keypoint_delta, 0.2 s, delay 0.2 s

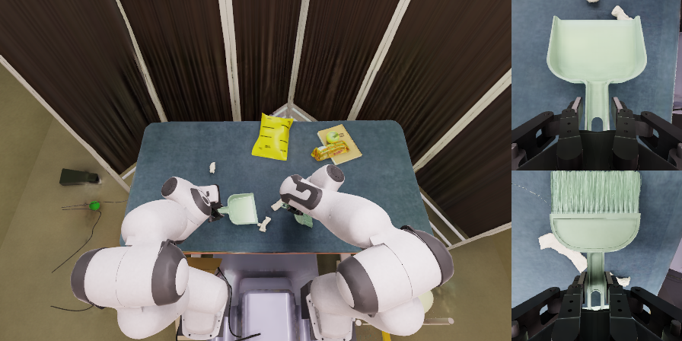R 136 1122 434, -35 94 3, 0 3 -100, 20. L -161 1140 418, 39 92 8, 16 2 -99, 35. Camera 1247, -1 88 47, 100 1 0

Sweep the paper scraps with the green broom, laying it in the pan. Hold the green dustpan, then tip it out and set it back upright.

R506476466422453485421451525 L497492498482503511500505442
